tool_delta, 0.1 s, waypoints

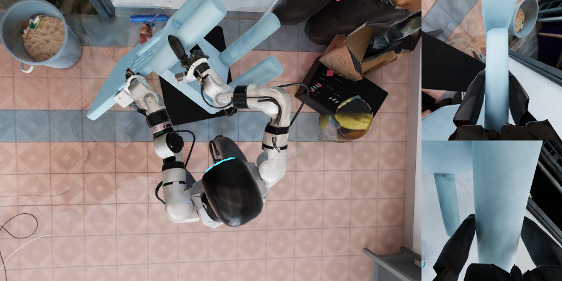R -10 842 247, -55 27 79, -65 -73 -21, 65. L -174 1005 167, -27 89 37, -68 -45 58, 26. Camera 1801, 9 99 -5, 100 -9 0

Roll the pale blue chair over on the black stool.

R499498501499499500459 L503500500500501499557
